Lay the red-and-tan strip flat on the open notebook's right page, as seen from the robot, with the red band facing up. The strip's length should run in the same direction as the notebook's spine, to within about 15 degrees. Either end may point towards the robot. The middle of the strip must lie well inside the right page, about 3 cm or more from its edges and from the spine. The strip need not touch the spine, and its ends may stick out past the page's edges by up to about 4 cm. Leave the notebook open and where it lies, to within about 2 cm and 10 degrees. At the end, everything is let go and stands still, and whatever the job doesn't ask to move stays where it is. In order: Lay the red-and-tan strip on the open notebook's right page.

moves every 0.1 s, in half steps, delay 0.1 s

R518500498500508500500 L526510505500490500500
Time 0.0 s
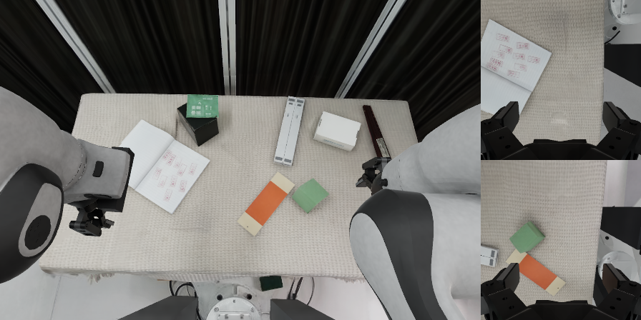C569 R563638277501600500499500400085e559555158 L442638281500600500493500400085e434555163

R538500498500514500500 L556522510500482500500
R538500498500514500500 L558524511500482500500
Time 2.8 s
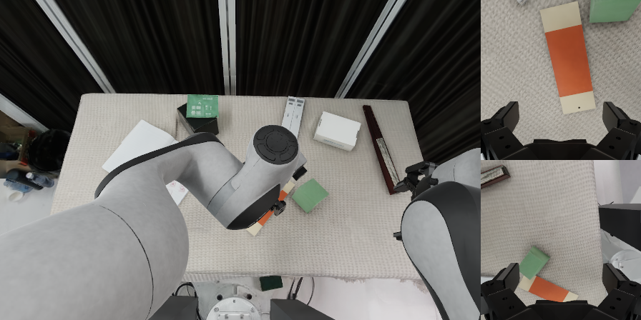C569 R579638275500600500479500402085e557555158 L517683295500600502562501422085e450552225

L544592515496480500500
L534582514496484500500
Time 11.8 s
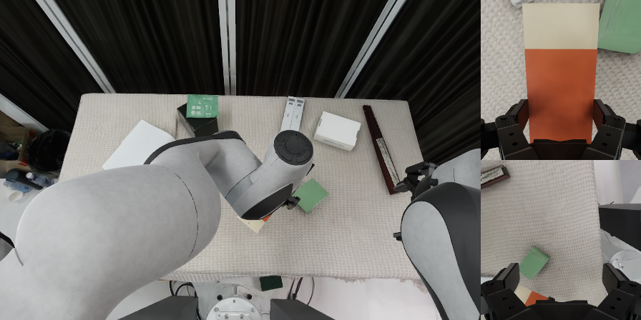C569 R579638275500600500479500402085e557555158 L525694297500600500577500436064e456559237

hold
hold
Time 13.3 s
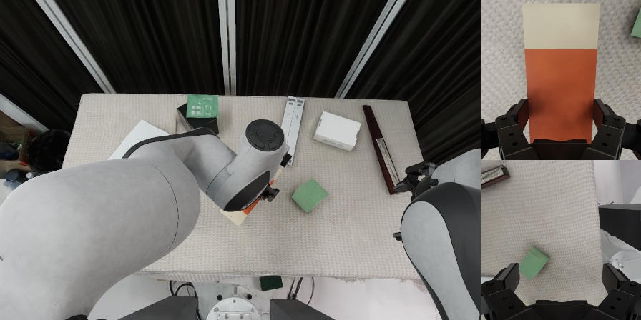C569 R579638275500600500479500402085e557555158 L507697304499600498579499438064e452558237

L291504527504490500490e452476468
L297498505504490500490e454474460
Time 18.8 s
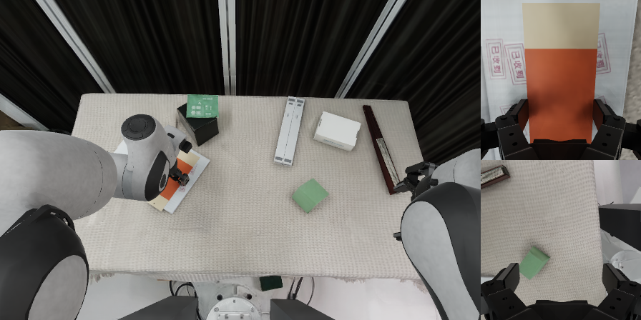C569 R579638275500600500479500402085e557555158 L451715318500600500585500447064e442563248

L501478494500500500521
L501468494500500500511
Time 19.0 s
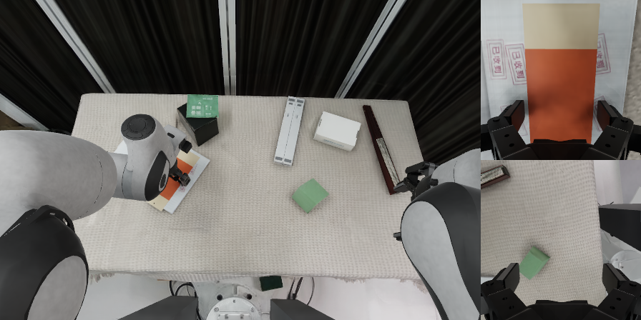C569 R579638275500600500479500402085e557555158 L451715318500600500585500447079e442563248

L500432493
L501400490
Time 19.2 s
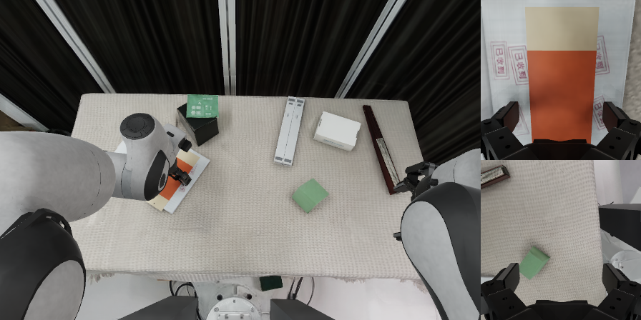C569 R579638275500600500479500402085e557555158 L451713318500600500585500447085e442562246

L501374490
L500358488
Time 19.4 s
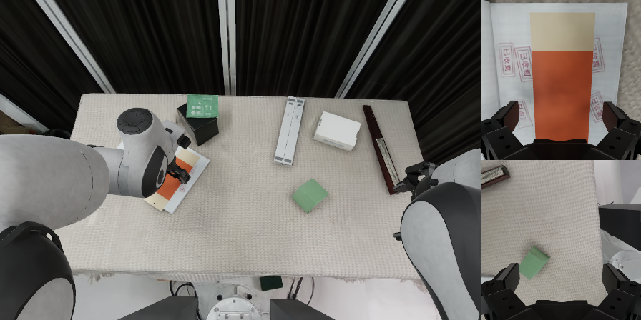C569 R579638275500600500479500402085e557555158 L451707319500600500585500447085e441559242

L501394486
L499438484
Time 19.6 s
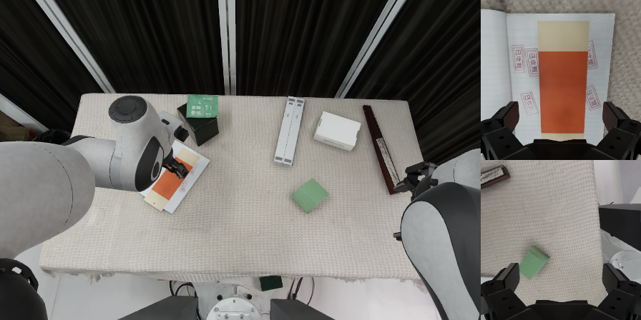C569 R579638275500600500479500402085e557555158 L451694319500600501585500447085e440554233

L498480482
L499506484
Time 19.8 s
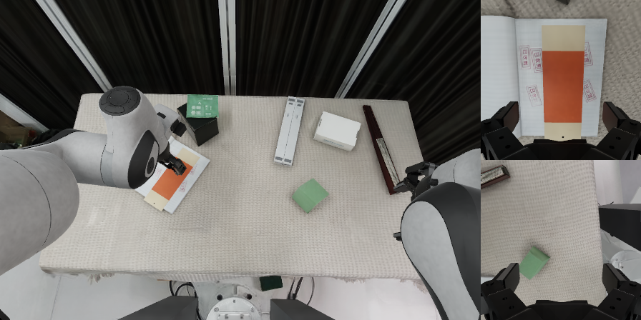C569 R579638275500600500479500402085e557555158 L451689319500600502585501447085e439552229

L500514488
L500512493
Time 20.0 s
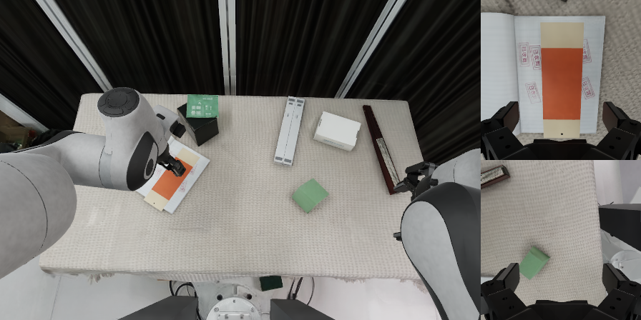C569 R579638275500600500479500402085e557555158 L451690317500600501585500447085e439552229

L502508499
L501506502
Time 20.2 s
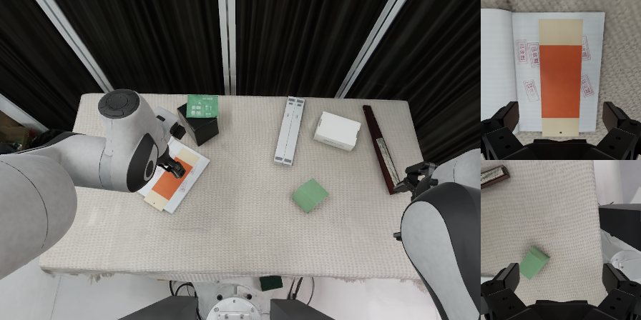C569 R579638275500600500479500402085e557555158 L451691317500600500585500447085e439552229

L502506503
L500506504
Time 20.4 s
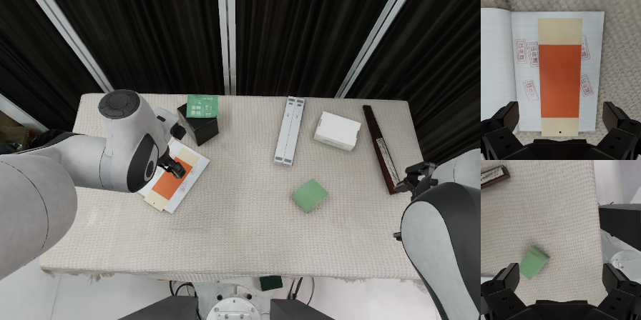C569 R579638275500600500479500402085e557555158 L451691316500600500585500447085e439552229

L500504504
L500502504
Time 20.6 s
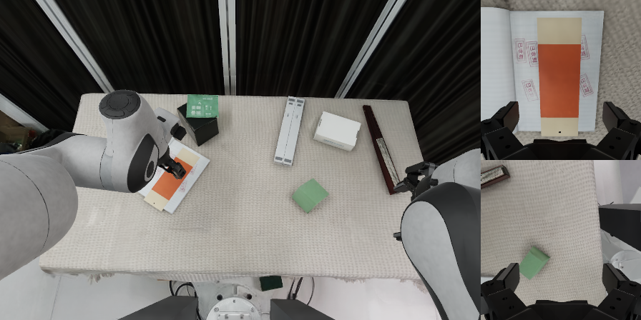C569 R579638275500600500479500402085e557555158 L451691316500600500585500447085e439552229

L500500507
L500498507
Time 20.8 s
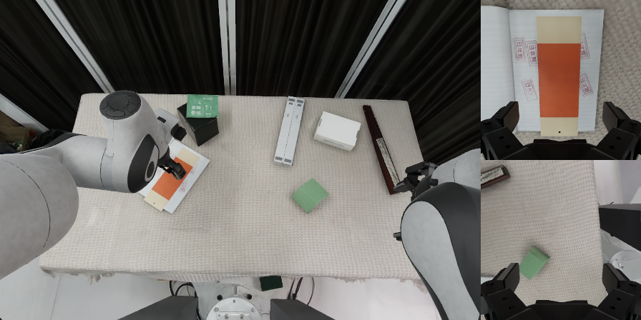C569 R579638275500600500479500402085e557555158 L451691316500600500585500447085e440552229

L500498507
L500500504
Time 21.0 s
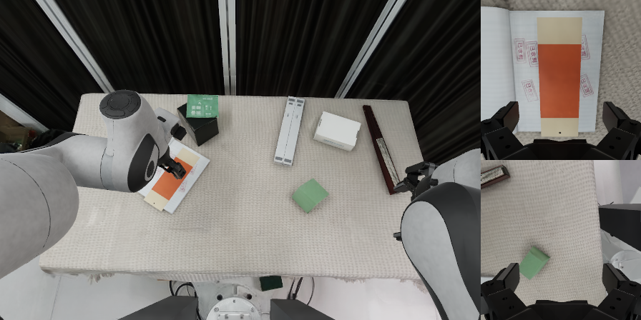C569 R579638275500600500479500402085e557555158 L451691317500600500585500447085e440552229

hold
hold
